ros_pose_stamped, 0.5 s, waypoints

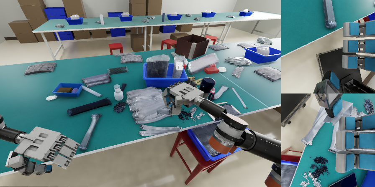R 561 -155 163, -5 3 -100, -100 -1 5, 0, tips -97 -74 129, -83 -87 117, -50 -87 91, -26 -103 87. L 310 350 81, 4 -3 -100, 31 -95 4, 18, tips -99 70 133, -89 98 124, -63 114 123, -35 126 114. Base. Head 0 41. Camera 126 1 655, 75 0 -66, 0 -100 1
right_pose: {position: {x: 0.5611, y: -0.1550, z: 0.1632}, orientation: {x: 0.712, y: -0.702, z: -0.026, w: 0.006}}
right_gripper: {position: 0.0000}
right_thumb: {thumb_x: -0.0974, thumb_y: -0.0743, thumb_z: 0.1292}
right_index: {index_x: -0.0835, index_y: -0.0873, index_z: 0.1172}
right_middle: {middle_x: -0.0501, middle_y: -0.0872, middle_z: 0.0907}
right_ring: {ring_x: -0.0260, ring_y: -0.1029, ring_z: 0.0868}
left_pose: {position: {x: 0.3105, y: 0.3500, z: 0.0808}, orientation: {x: 0.987, y: 0.157, z: 0.016, w: 0.019}}
left_gripper: {position: 0.0176}
left_thumb: {thumb_x: -0.0992, thumb_y: 0.0697, thumb_z: 0.1329}
left_index: {index_x: -0.0887, index_y: 0.0985, index_z: 0.1243}
left_middle: {middle_x: -0.0630, middle_y: 0.1142, middle_z: 0.1230}
left_ring: {ring_x: -0.0353, ring_y: 0.1255, ring_z: 0.1143}
base: {forward: 0.0000, left: 0.0000, turn_left: 0.000}
head: {pan: 0.000, tilt: 0.717}

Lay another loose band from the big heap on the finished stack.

right_pose: {position: {x: 0.5602, y: -0.1575, z: 0.1645}, orientation: {x: 0.712, y: -0.702, z: -0.029, w: 0.006}}
right_thumb: {thumb_x: -0.0976, thumb_y: -0.0743, thumb_z: 0.1291}
right_middle: {middle_x: -0.0500, middle_y: -0.0871, middle_z: 0.0904}
left_pose: {position: {x: 0.3105, y: 0.3498, z: 0.0808}, orientation: {x: 0.987, y: 0.157, z: 0.015, w: 0.019}}
left_gripper: {position: 0.0188}
left_thumb: {thumb_x: -0.0991, thumb_y: 0.0701, thumb_z: 0.1326}
left_index: {index_x: -0.0883, index_y: 0.0978, index_z: 0.1237}
left_middle: {middle_x: -0.0627, middle_y: 0.1136, middle_z: 0.1225}
left_ring: {ring_x: -0.0350, ring_y: 0.1249, ring_z: 0.1137}
